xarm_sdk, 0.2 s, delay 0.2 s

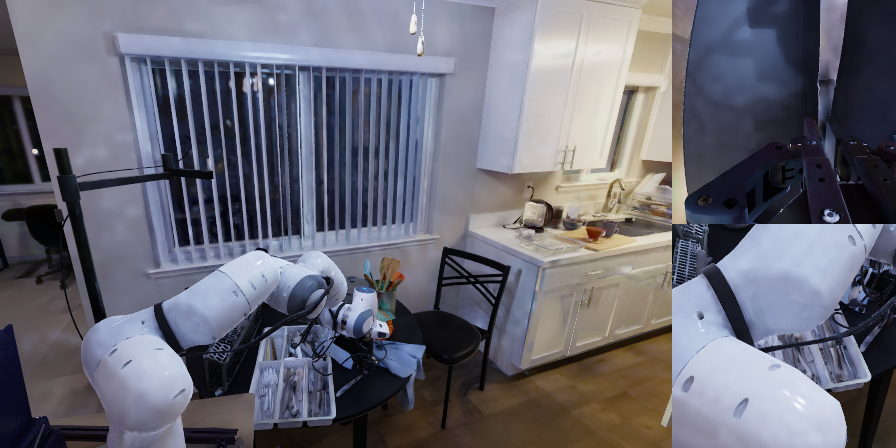R 529 476 35, 0 -1 -100, -58 82 -1, 11. Camera 238 -502 926, 18 94 -29, 98 -19 0
arm.set_servo_cartesian([528.9, 476.2, 35.4, -179.6, -0.5, -144.7])
arm.set_gripper_position(103)

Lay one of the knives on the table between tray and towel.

arm.set_servo_cartesian([526.5, 478.4, 21.5, -179.8, 0.0, -145.3])
arm.set_gripper_position(3)
